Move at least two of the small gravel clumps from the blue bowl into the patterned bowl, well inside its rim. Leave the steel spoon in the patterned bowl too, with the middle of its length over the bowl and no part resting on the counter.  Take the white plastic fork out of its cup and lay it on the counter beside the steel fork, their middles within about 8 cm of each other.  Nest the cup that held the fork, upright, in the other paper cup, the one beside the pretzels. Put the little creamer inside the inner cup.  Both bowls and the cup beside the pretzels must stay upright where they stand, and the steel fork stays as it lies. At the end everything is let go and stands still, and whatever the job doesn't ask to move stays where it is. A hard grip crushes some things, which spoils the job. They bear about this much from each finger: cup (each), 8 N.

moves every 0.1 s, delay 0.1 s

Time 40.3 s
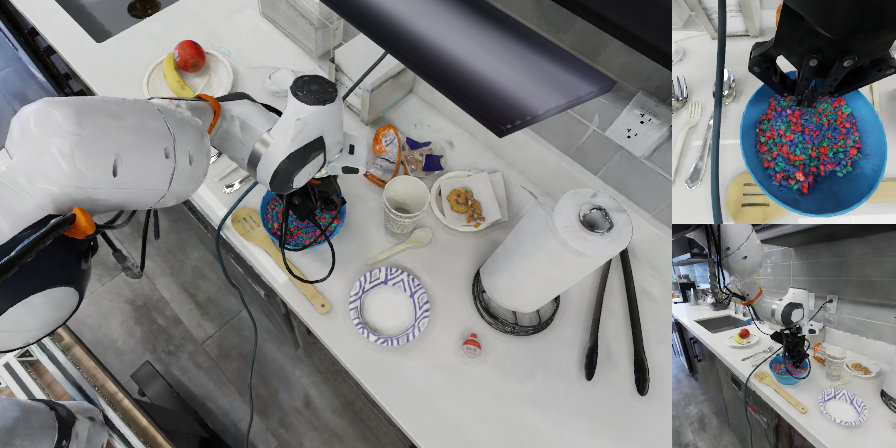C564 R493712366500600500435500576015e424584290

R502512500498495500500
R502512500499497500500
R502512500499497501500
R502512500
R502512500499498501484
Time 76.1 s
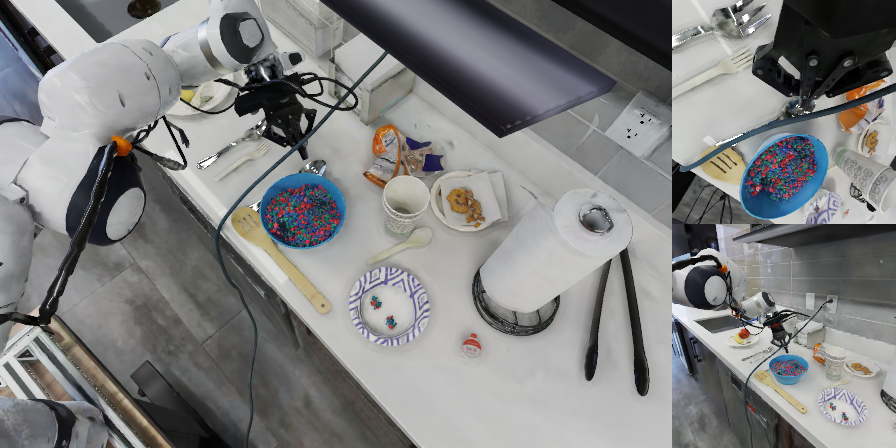C564 R484707393540577450408535481002e415616322

R505506505494493501498
R503505505496495501498
R501504506497496501498
R500504506497497501498
R500504507497497500498
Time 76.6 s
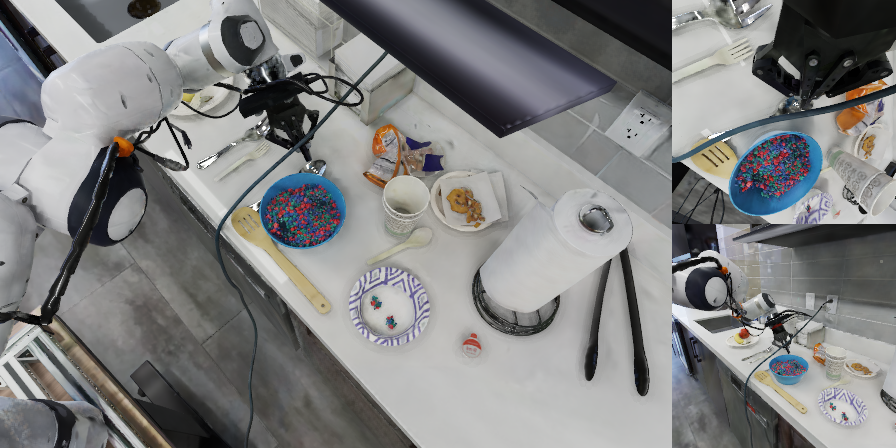C564 R486708393542575449409534475002e415617322

R500504506497497500498
R499504506
R499502505
R500499504
R501498502
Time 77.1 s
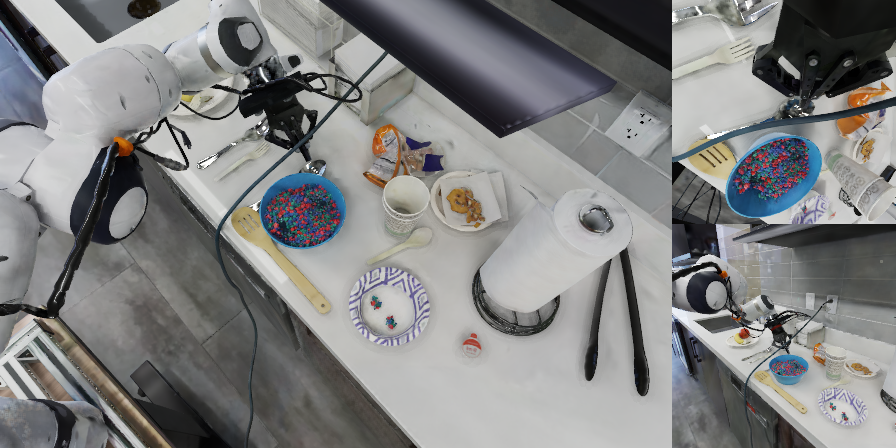C564 R486709394544573448410533471002e414620324

R502498500
R501499499
hold
R498501499
R498502499
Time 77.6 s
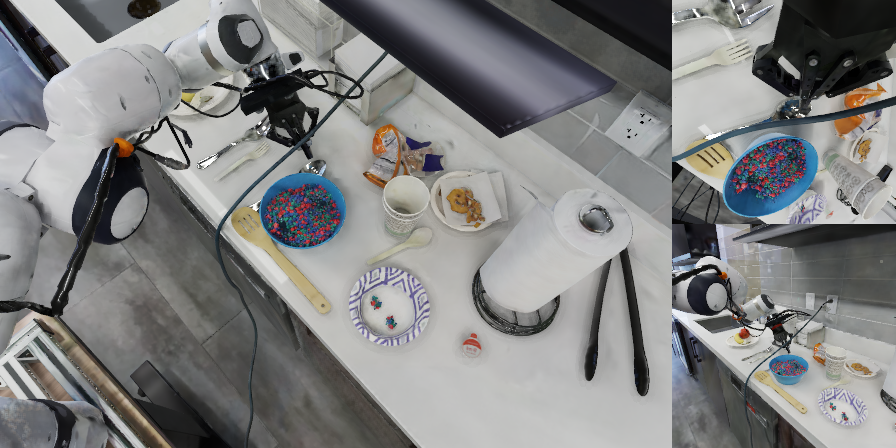C564 R487708395544573448410534471002e414621324

R498502499
R498501499
hold
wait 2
R503505494
R506510491
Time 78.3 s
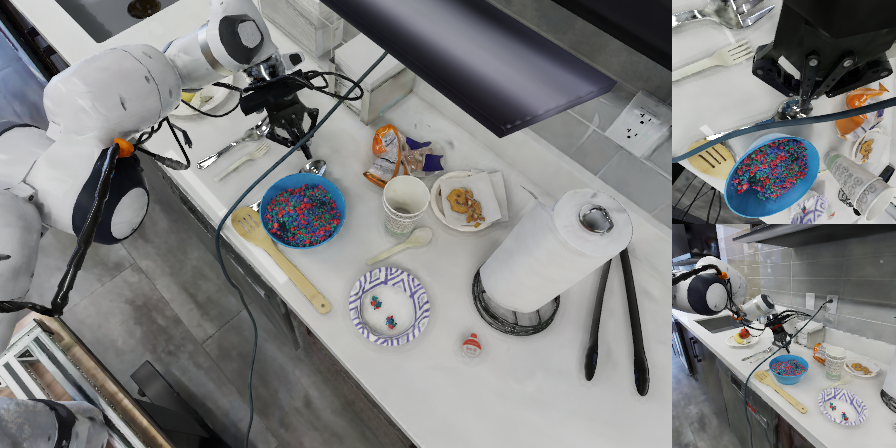C564 R486709395543574448410533472002e414621324

R506510491
R507512491
R506511493
R505510494
R504509495
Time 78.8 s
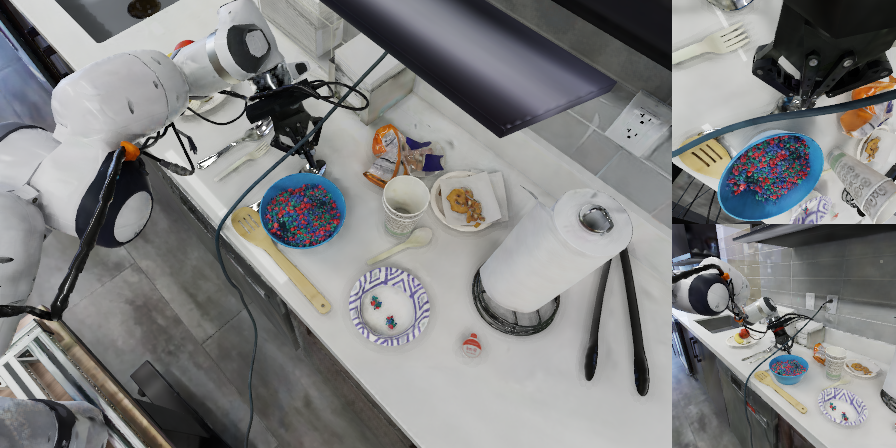C564 R488712391542574447409532472002e415621324

R504508496
R504507497
R504508497
R504509498502499498498
R503508499502499498498
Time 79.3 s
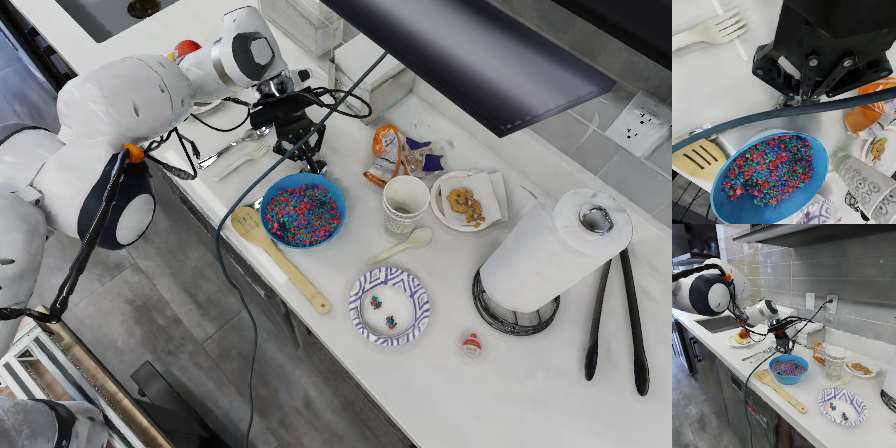C564 R489715390541574447409531472002e416621323

R503506500502499498498
R502504500502500498498
R502503501502500498498
R502503501502500498498
R502503501502500498498
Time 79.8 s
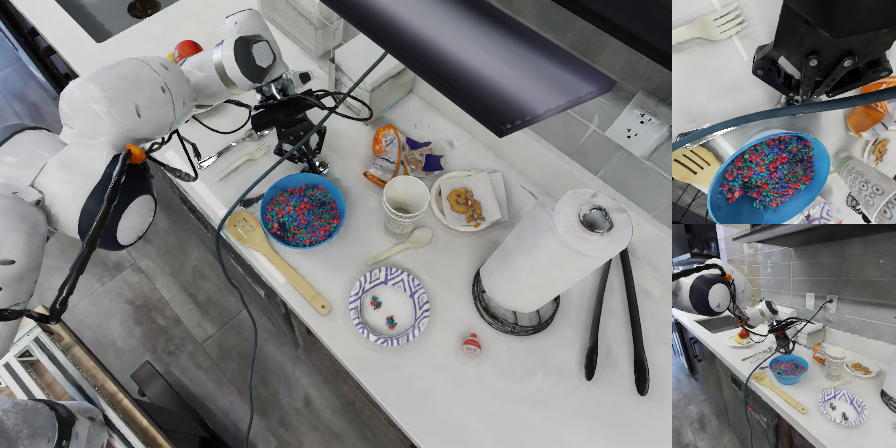C564 R490716389541574447409530472002e417621323

R502503500502500498498
R501502500
hold
hold
hold
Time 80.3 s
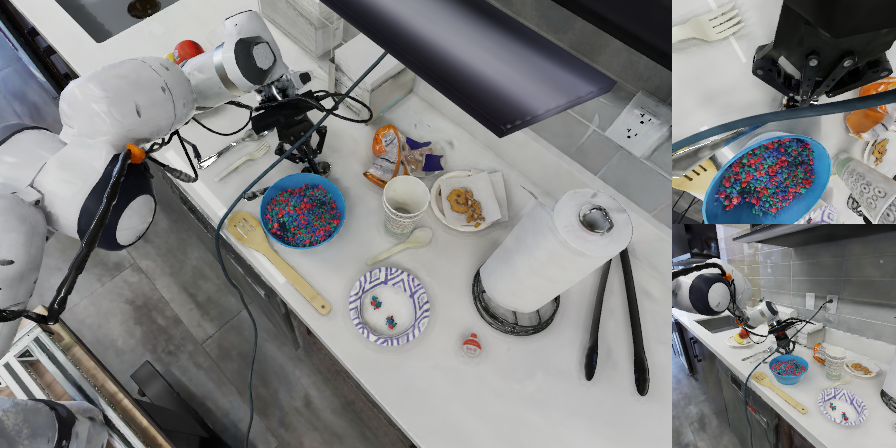C564 R490717390542575449409532473002e417621323

hold
hold
hold
hold
hold
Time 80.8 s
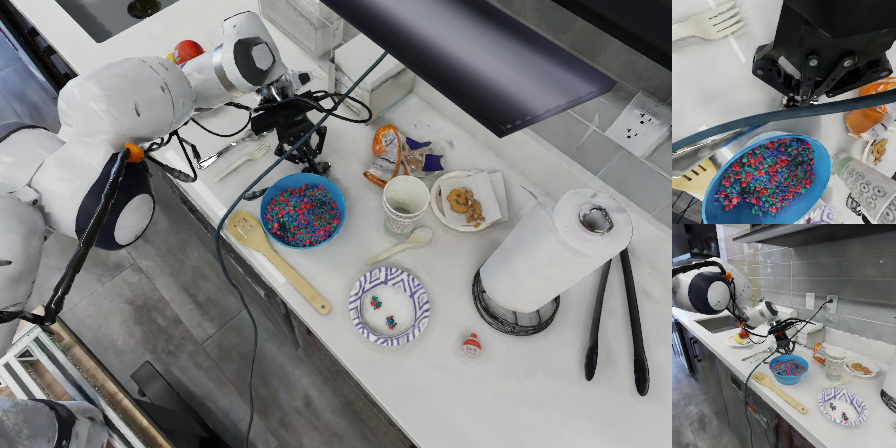C564 R490717390543574449410533472002e417620323

hold
R502500501501499499498
R504500504502499498498
R505500505502499497498
R507500507503498497498
R506499507503498497498
R504498507502499498498
R502497506
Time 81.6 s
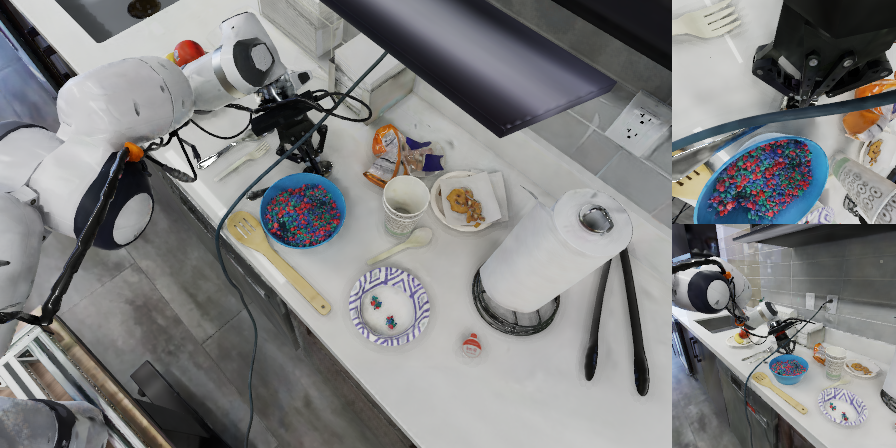C564 R491717391545574451411536472002e417619322

R502496506
R502495507
R502494507
R502494507
R502494507
R502494507
R502494507
R501494507
R501495506
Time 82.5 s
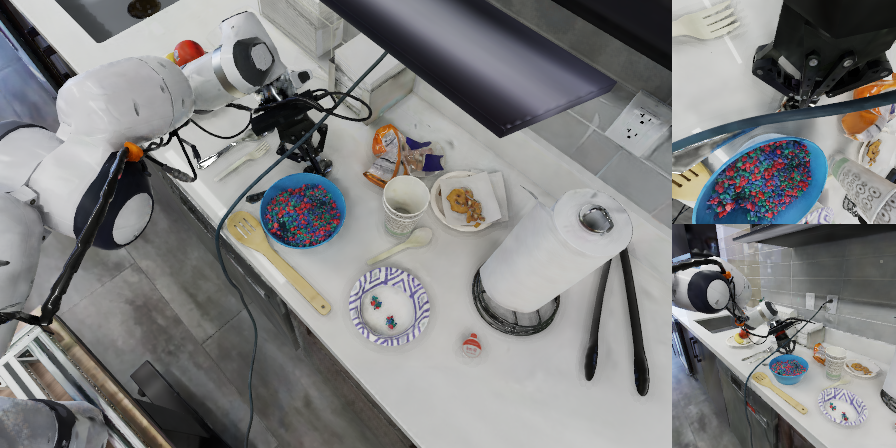C564 R492716391546574451411536472002e417619322

R500497504
R501499501
R501500499
hold
hold
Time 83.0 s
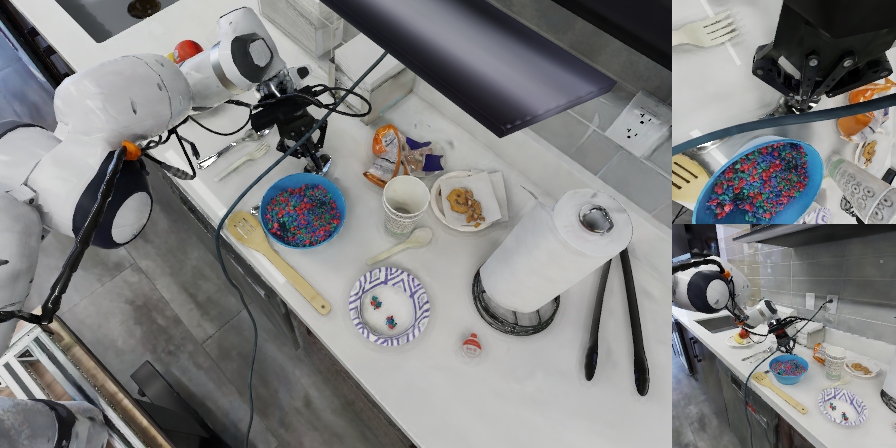C564 R492715393547574452412537472002e416619323

hold
hold
hold
hold
hold
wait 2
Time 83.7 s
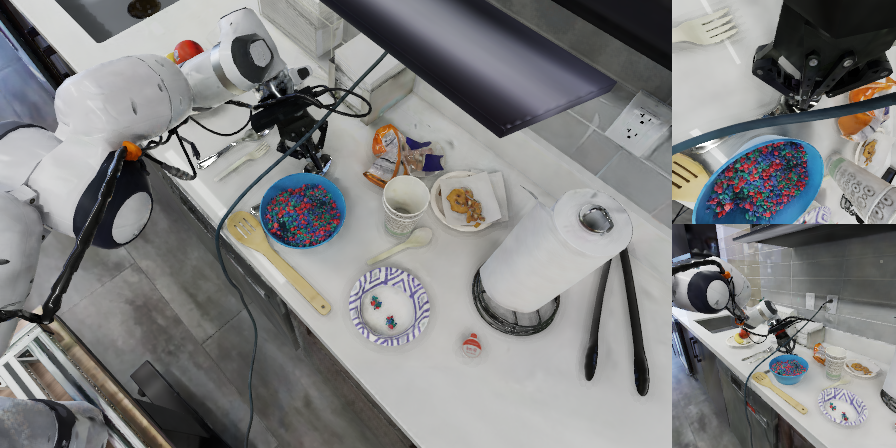C564 R492715392546574451411537472002e416620323

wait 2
R496501503502499501498
R493502506503500500498
R486502512506500500498
R481502518508500500498
R475502523511501500498
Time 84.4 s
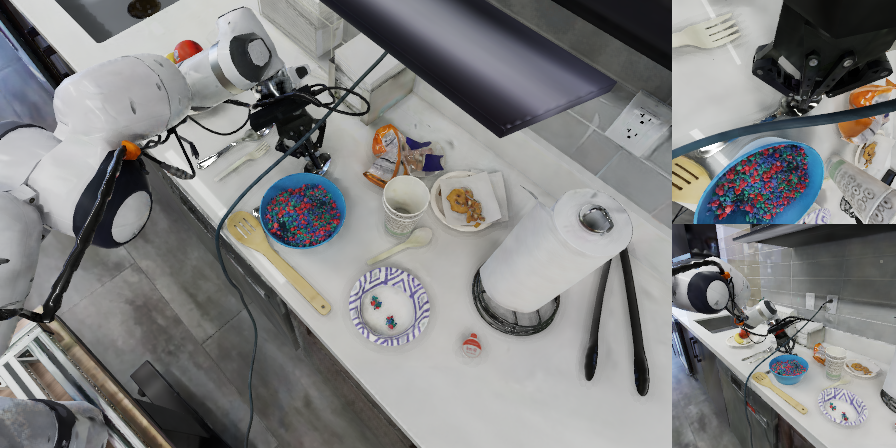C564 R491715394547574453412537471002e415620323

R472501525513502501498
R469500525514502501498
R468499524515503501498
R468499522515503501498
R467498520514503501498
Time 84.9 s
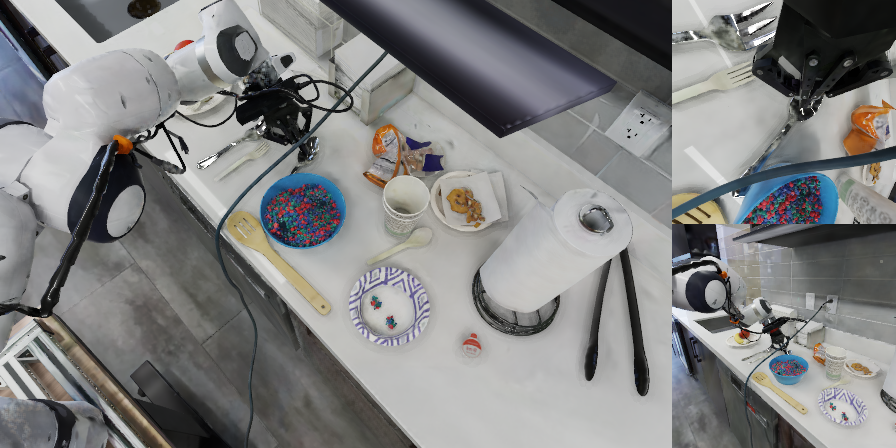C564 R483716405547580463412541476002e413619324

R470498515512502501498
R473498511511502501498
R480493504509504502498
R486488498507505503498
R489478492508509506498
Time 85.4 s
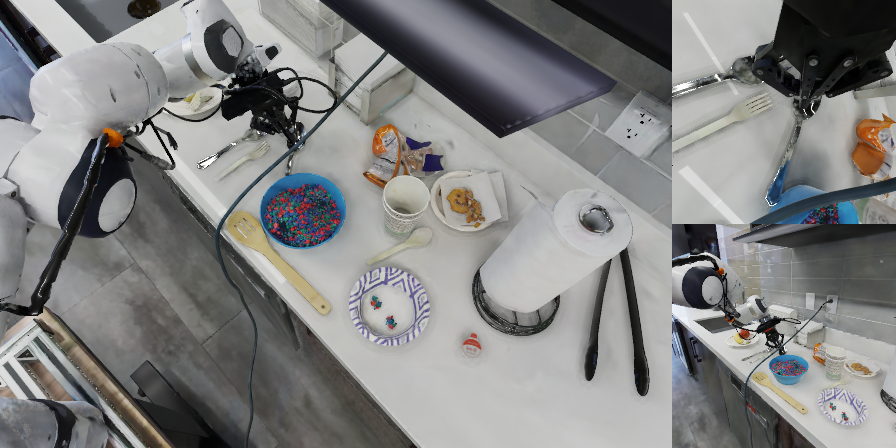C564 R476716412547584471412543482002e411616324

R490471489510512509498
R488472484511515512498
R485475479512517514498
R482481476512518514498
R480485476512518514498
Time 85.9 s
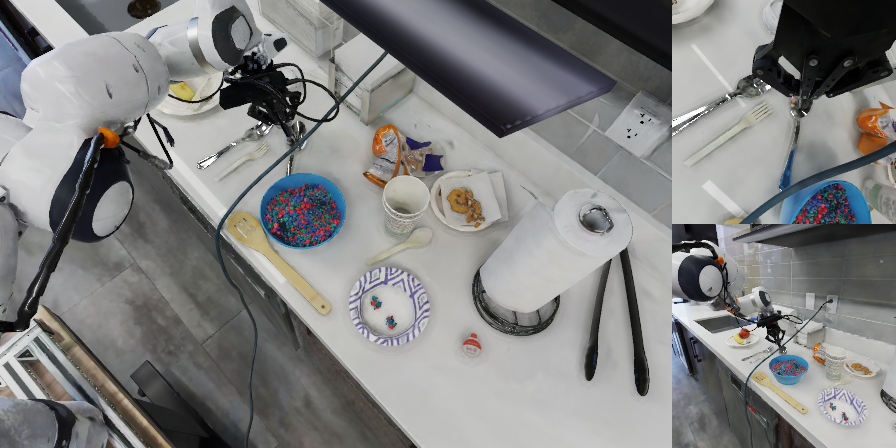C564 R474709411533591475406533499002e414610320

R482490480510513510498
R481490480510513510498
R479489480510514511498
R477487478511517512498
R479484476512518513498
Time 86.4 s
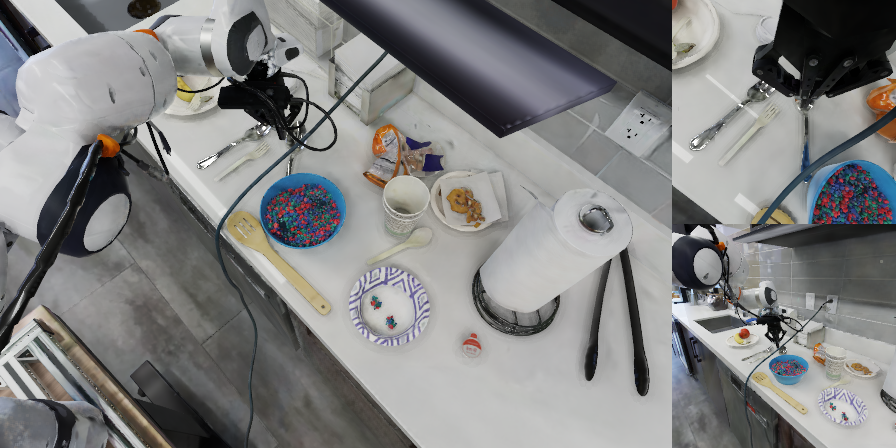C564 R470706406513598482403516519002e418601312

R483486479509514509498
R486488482505509505498
R487492486503505501498
R486495491502504500498
R487496492502503500498
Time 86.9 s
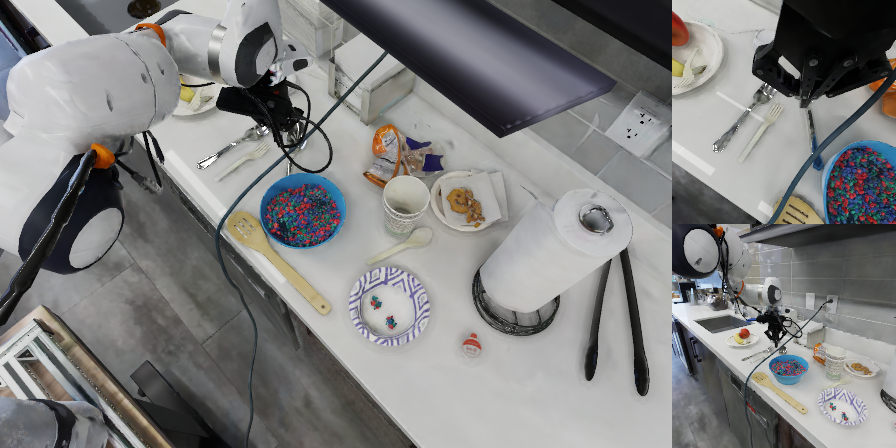C564 R468704403504599488405507529002e420596307

R490496492502503500498
R492496490
R493500489
R494504489
R495507493
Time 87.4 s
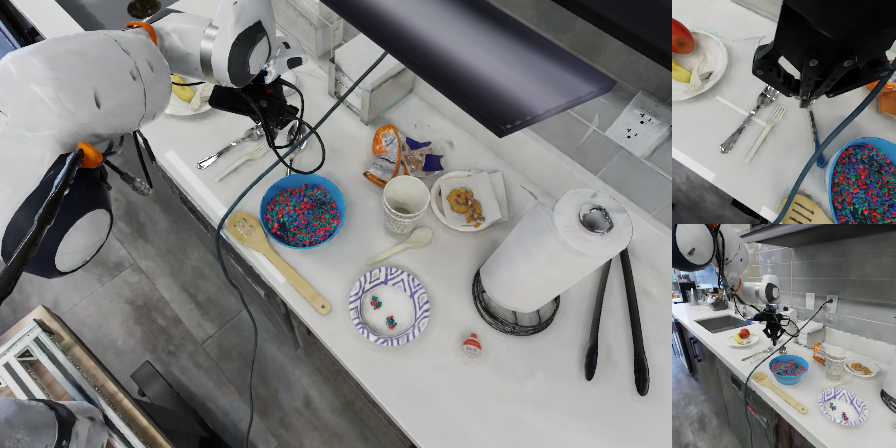C564 R466701402504599490406507532002e419593305

R497507497
R499505500
R501502503
R502500504
R502500504
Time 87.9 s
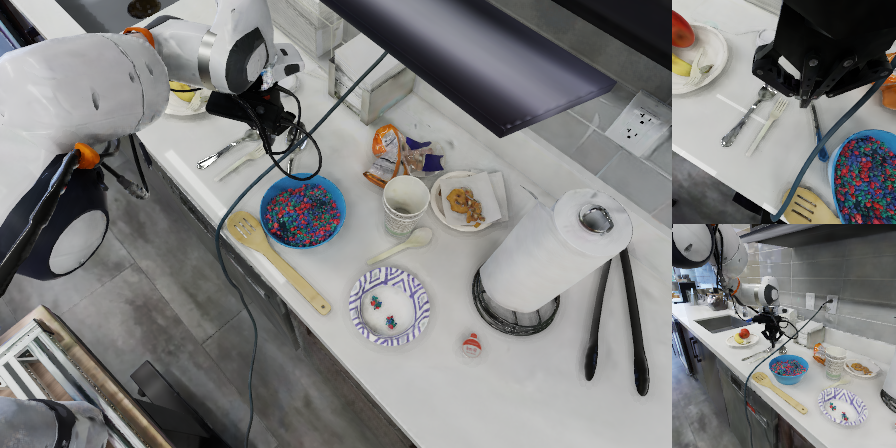C564 R465703400504599489405507532002e419592304

R502500504
R502500504
R502500504
R502500503
R501501502
R500502502
R500503501
R500503501
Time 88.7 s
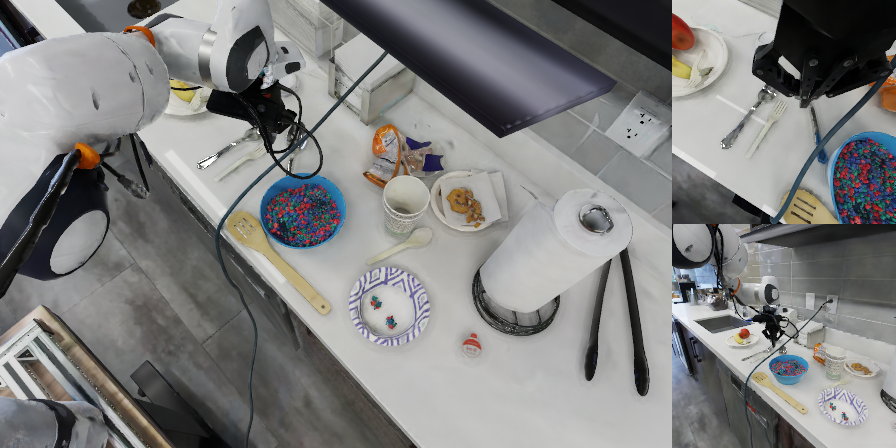C564 R466702401504599490406507532002e419592304

hold
hold
hold
R499498499
R499498498
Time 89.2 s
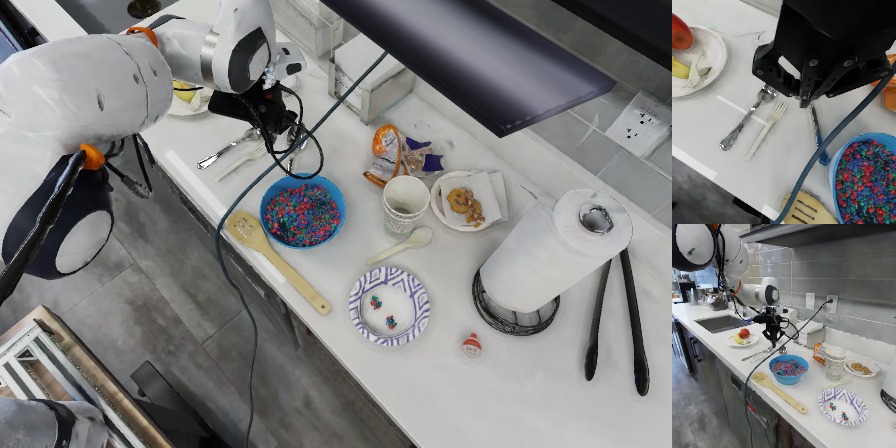C564 R466703401503599490406507532002e419593305

R499499498
R500499498
hold
R509507499496495498521
R518514499493490497521
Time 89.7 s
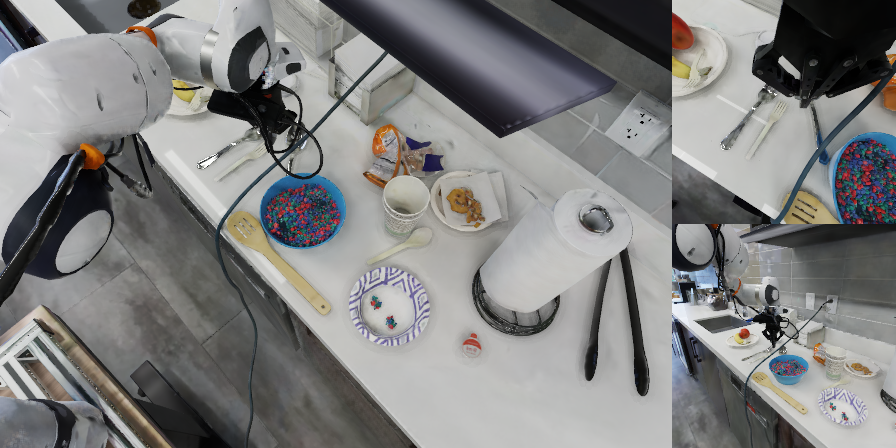C564 R465703401503599489405506532004e419593305

R525521500491487495518
R529526501491486494508
R525523503493489495500
R521521502496493496500
R518517501498496497500
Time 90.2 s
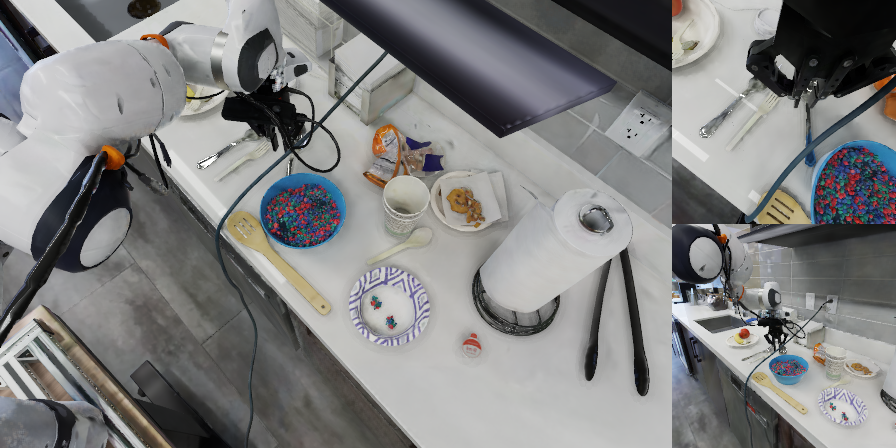C564 R471709400507598481402511519023e421599309

R515512500499497497500
R513511499499498497500
R512510499500498497500
R511511499500498497500
R510510500500498497500
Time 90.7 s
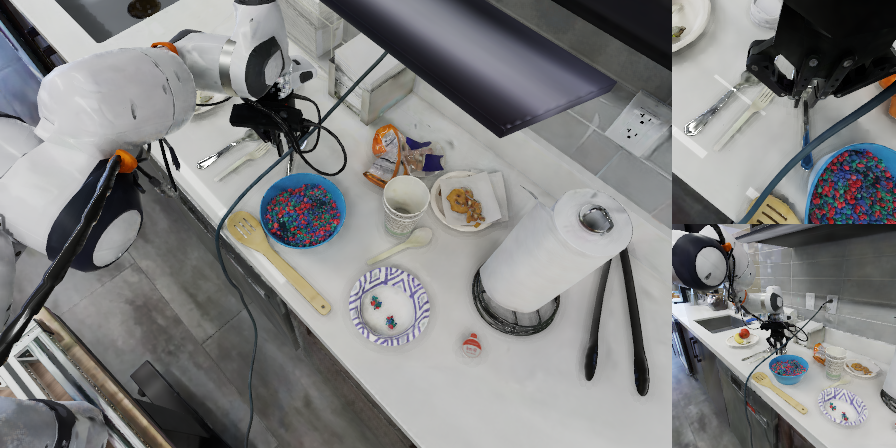C564 R473713399508598480402511517023e422602311

R510511501501498497500
R510512501501498497500
R510511502501498497500
R510509501501498497500
R510506502501498497500
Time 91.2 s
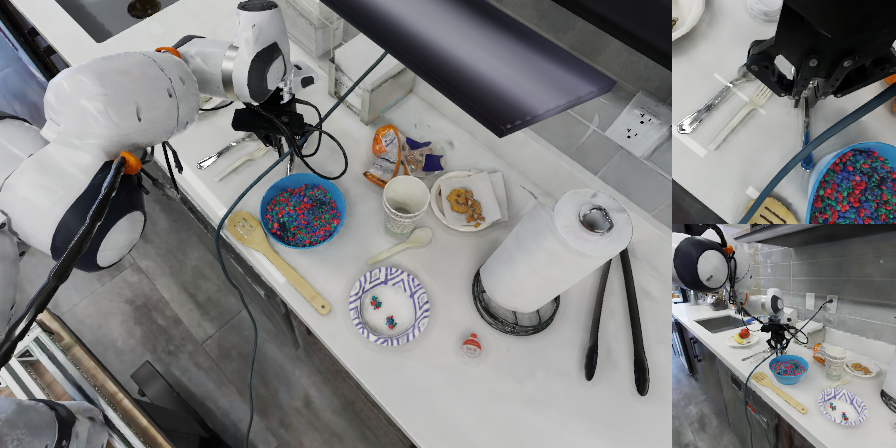C564 R473716398507597479402511517023e423603311

R509504503501498497500
R509504503501498497500
R509504503501498497500
R507504502501499497500
R505503502
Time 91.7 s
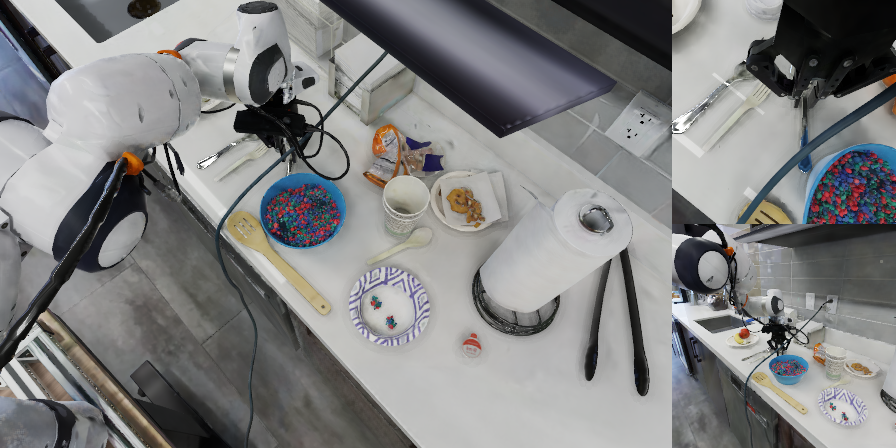C564 R475717399509597479402513516023e423604311

R502501501
hold
hold
hold
hold
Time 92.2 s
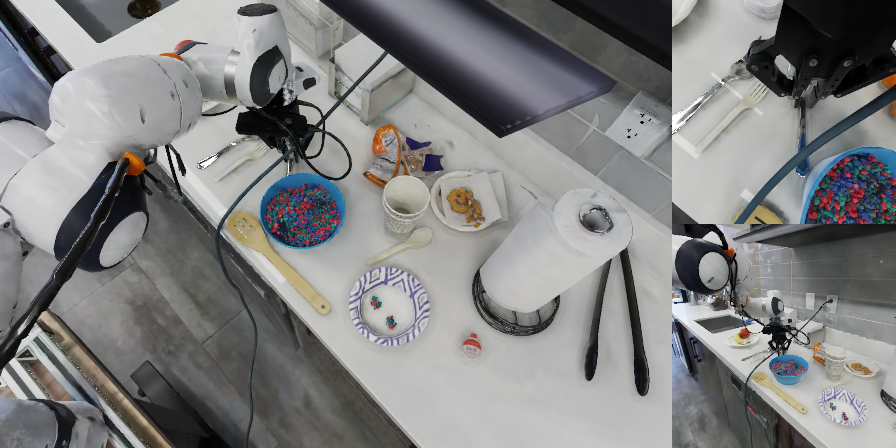C564 R476717399511597480402514516023e423604311

hold
hold
R500499499500500500477
R500499499500500500477
R500499499500500500480
R499499499500500500488
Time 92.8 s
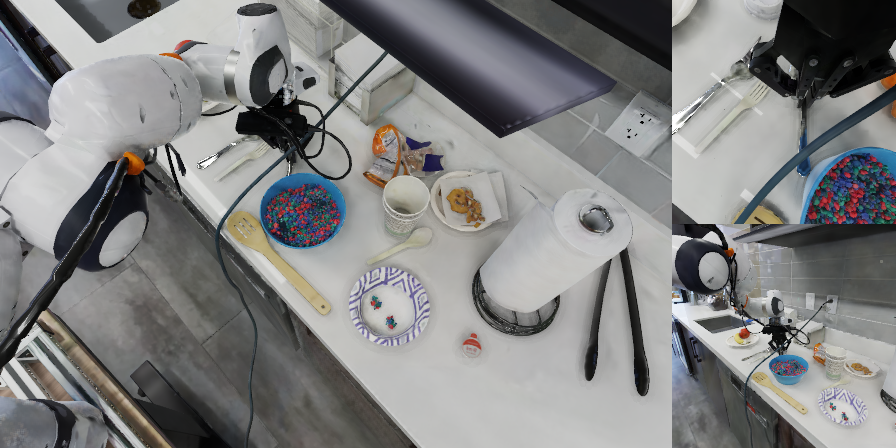C564 R476717399511597480402514516012e423604312

R499499499500500500488
R499499499500500500488
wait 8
R493495502500509500490
R486490506500517500490
R480488506499523501490
R475487506499527502490
R475487505499529502490
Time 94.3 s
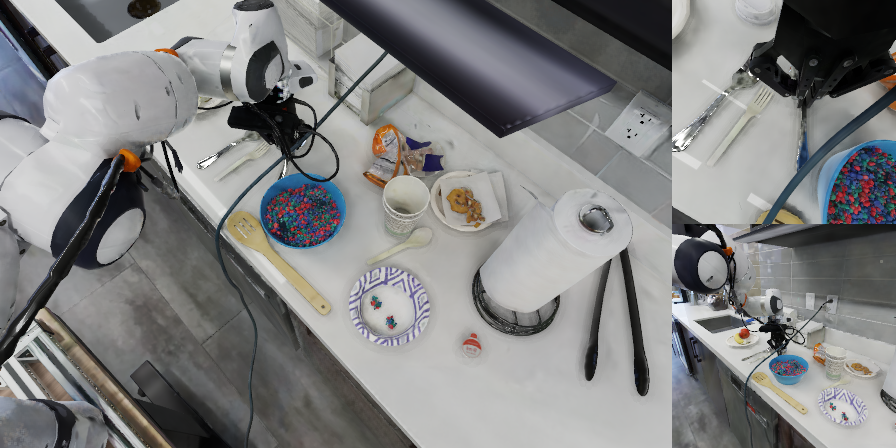C564 R473715400509597479406515530012e422604312

R477489503499529502490
R477479496499527502490
R475468490499525502490
R470456476499519502490
R464448463499513502490
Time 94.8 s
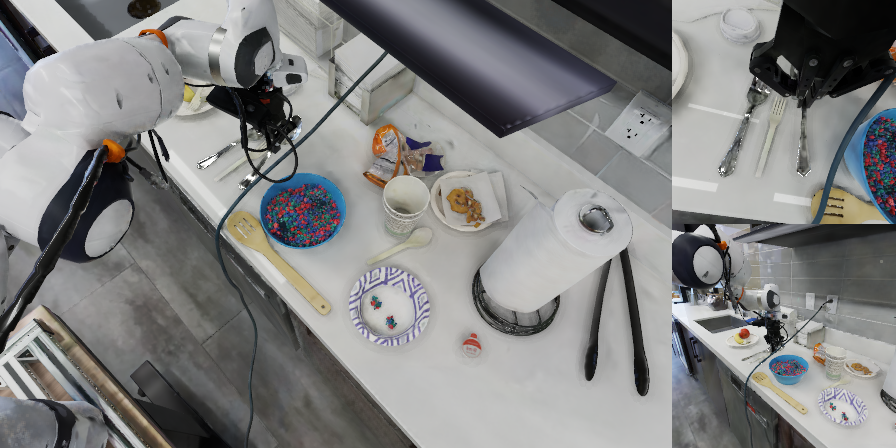C564 R465709401502597478420515558012e418600311

R458447448499508502490
R453449438498505502490
R463465448499503503490
R474475449500502503490
R484483451501501503490
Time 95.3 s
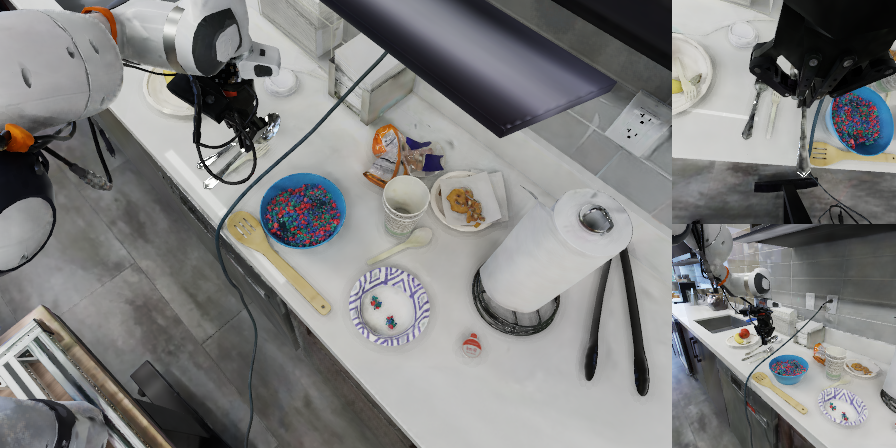C564 R453692387501597476425516564012e410583300

R491488455501501503490
R501492455502500503490
R509494456502498503490
R515496456502497503490
R512497466502498503490
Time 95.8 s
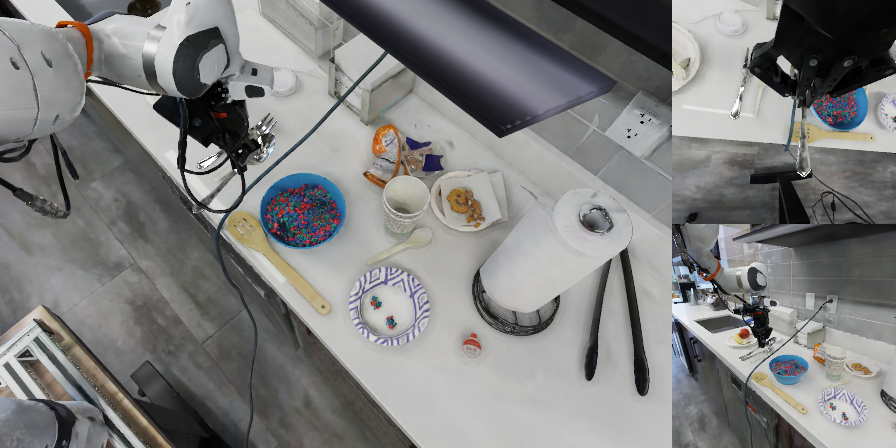C564 R454688371501597475426518565012e405574289

R514497468503498503490
R516497468503497503490
R519497465503497503490
R515497472503497503490
R520498473502497504490
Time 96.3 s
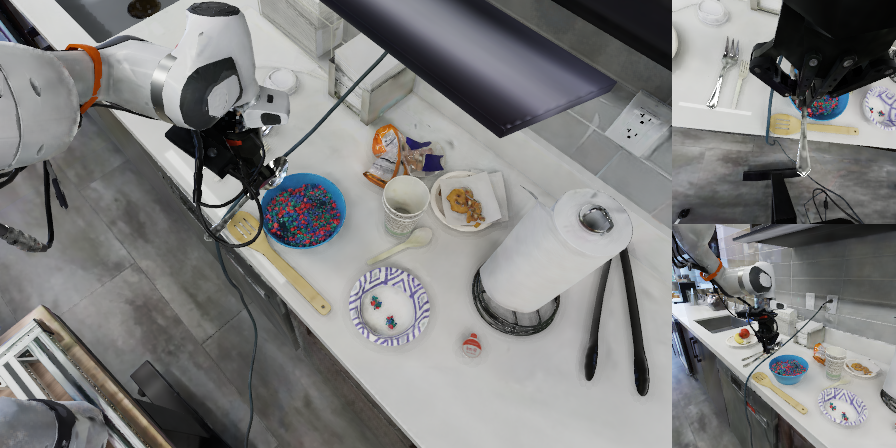C564 R461688357501597474425518564012e404570282

R523499475501498504490
R529501474501498505490
R524501480501498504490
R527502480501498504490
R529503480501498504490
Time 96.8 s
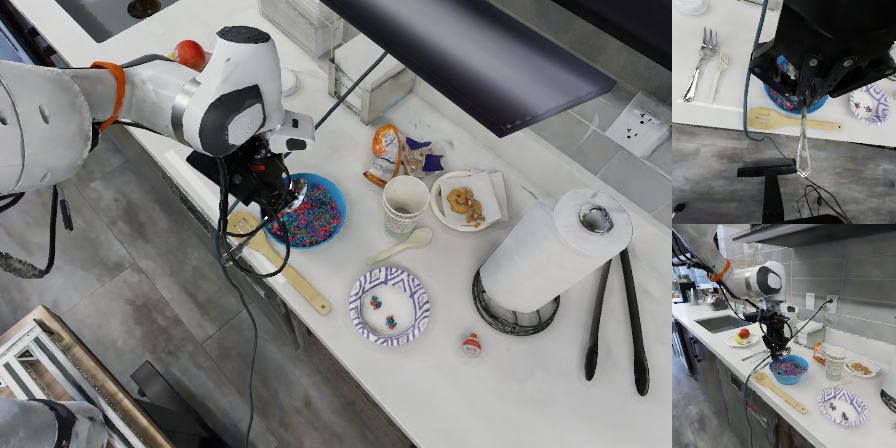C564 R471689345499596473425517563012e405569279

R533504477500498504490
R528504482500498504490
R531505482500498504490
R533506482499497504490
R539507480499497504490
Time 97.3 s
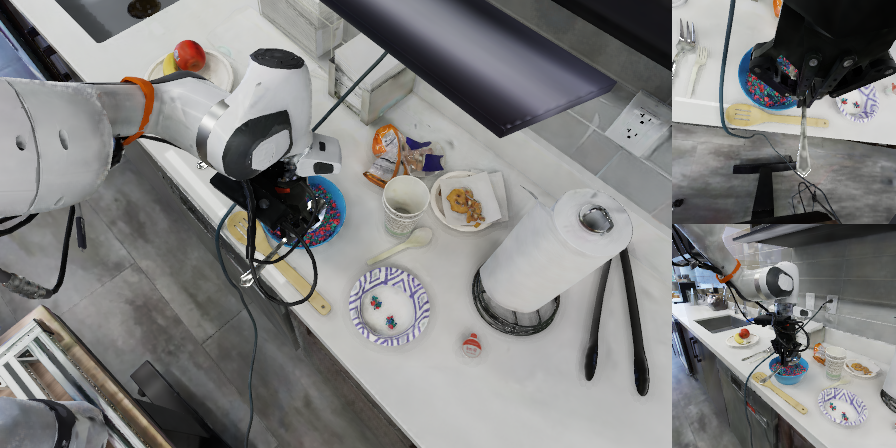C564 R480690334496596472424516564012e408570277

R534505485499497503490
R537506484499498503490
R539505483498497503490
R543506480498497504490
R537505485498497504490
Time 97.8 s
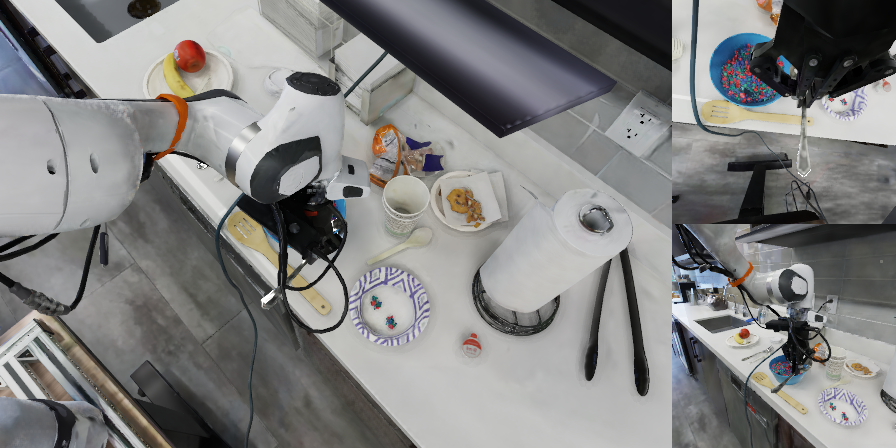C564 R490691326495596471424515563012e412571277

R538505482498498504490
R539505481497498504490
R542505478497498504490
R536505483498498504490
R537509482498497504490
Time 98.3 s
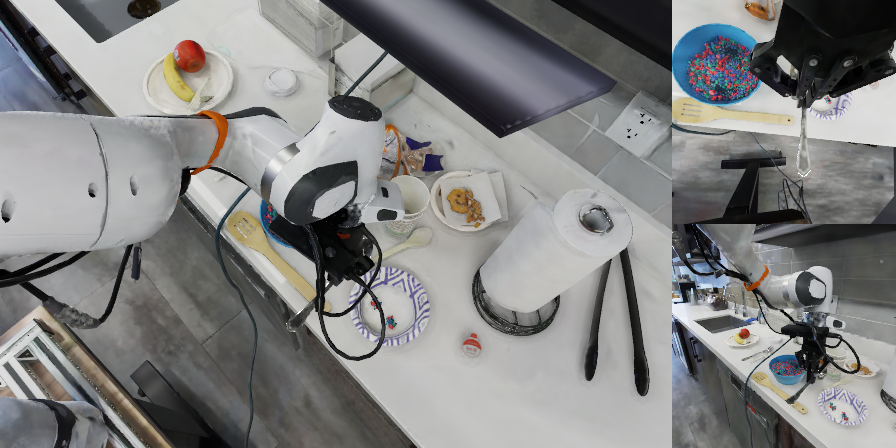C564 R502693316493595469424515563012e417574277

R537514481497497505490
R540517478497497505490
R533515484497498504490
R530520486498498504490
R526522490498498504490
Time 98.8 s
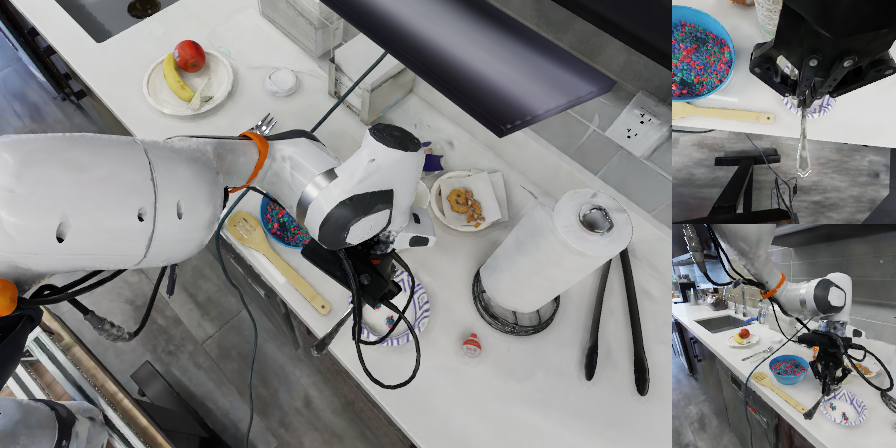C564 R512698306491594466424515563012e425579278

R524523492498497504490
R524523493498497503490
R521517496499497503490
R517516500500498502490
R514515502
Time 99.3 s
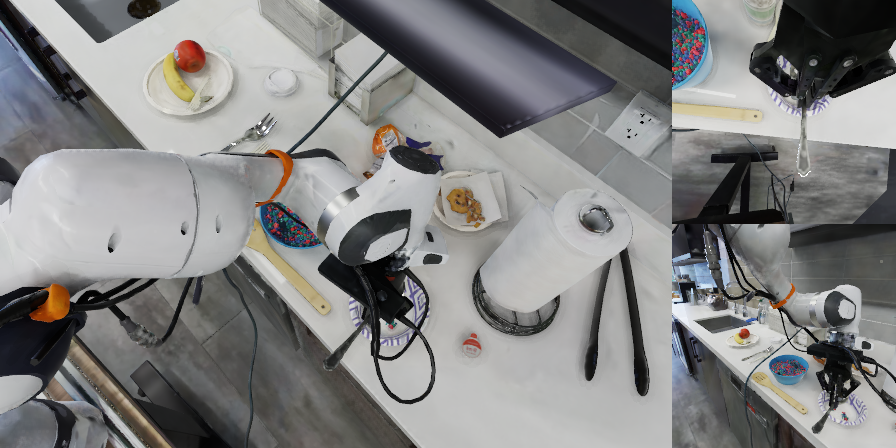C564 R516704303489593464423515562012e430583279

R512515504
R512515504
R512515504
R512514504
R512514504
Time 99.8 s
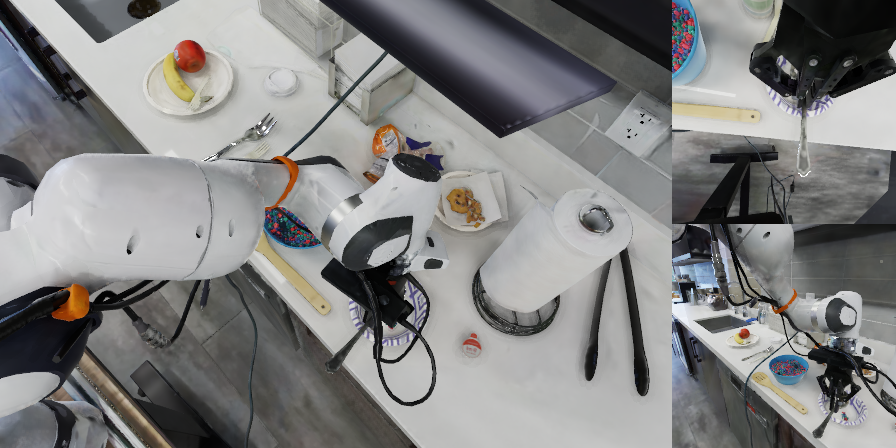C564 R517708302488593464423515562012e431585280

R511512504
R511509503
R511507503
R511505503
R511505504
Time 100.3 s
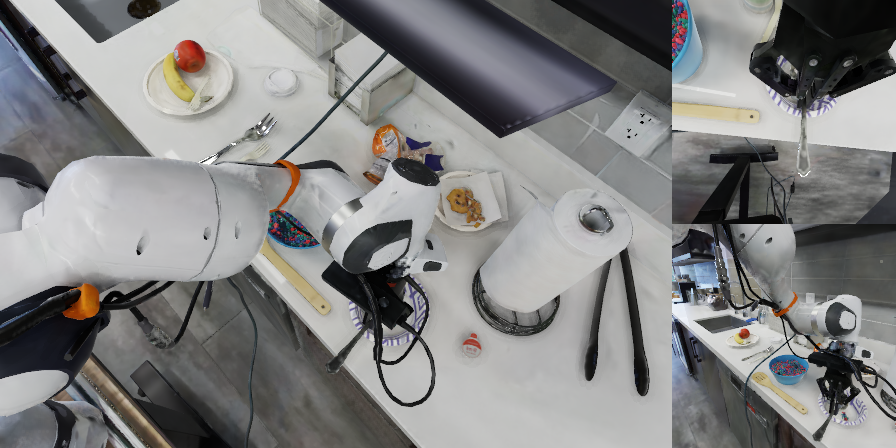C564 R517710302488593464423514562012e432586281

R511505504
R510505503
R507504503
R504503502
R500501502
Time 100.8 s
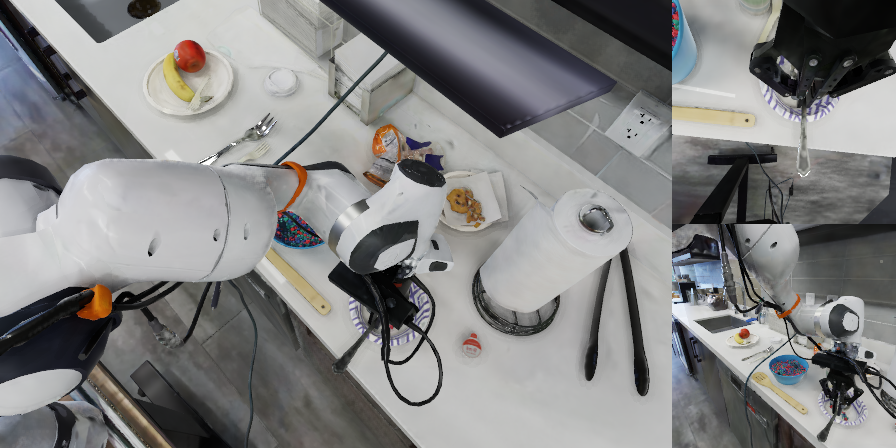C564 R520711303489593464422514561012e434587281

R498499502
R497499501
R496499501
R497499500
R497499500
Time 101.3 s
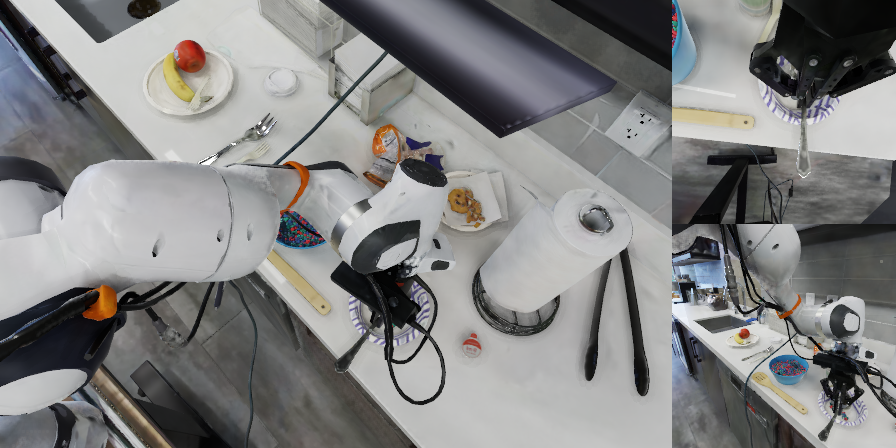C564 R520712303489593464422514561012e434588281

R497499499
R497499499
R498499499
R498499499
hold
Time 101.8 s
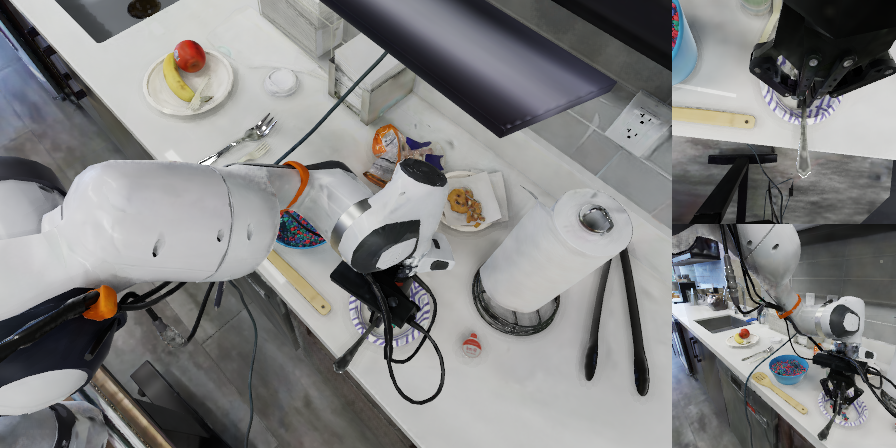C564 R520712303489593464422514561012e434588281

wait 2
R500493502500500500514
R501488504500500500512
R503476509501501499512
R505466513503501499500
R516462510507503497500
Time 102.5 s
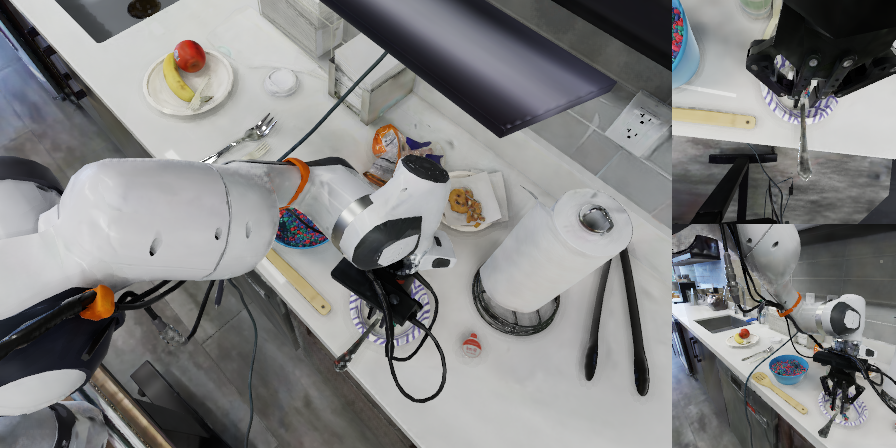C564 R520709304489593464422514561024e434587281

R526462505511505496500
R536471496513506495500
R542480488513506495500
R543488487513506495500
R546496489512505495500
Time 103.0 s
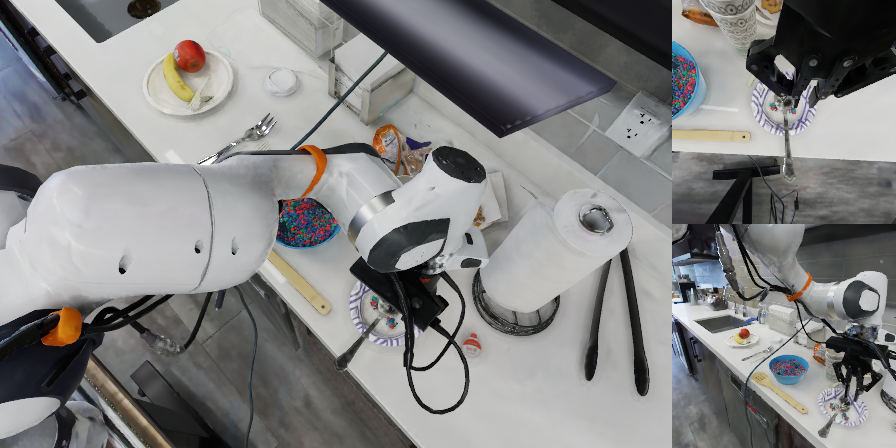C564 R530697303491597476427510568024e434585276

R548501491511504495500
R549506494509503496500
R551510494509502496500
R553513495508502496500
R552514495508502496500
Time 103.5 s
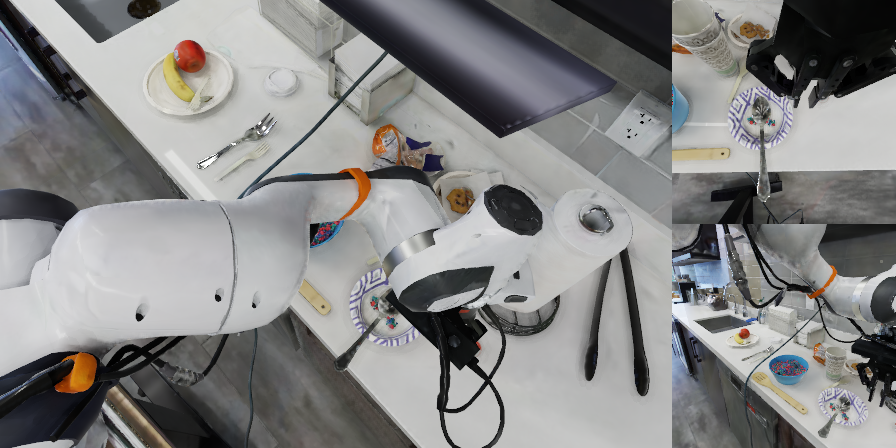C564 R545694297494599488432505573024e439588272

R541512498506501497500
R537511500505501497500
R532510502504501497500
R529508502504500497500
R526508502504500498500
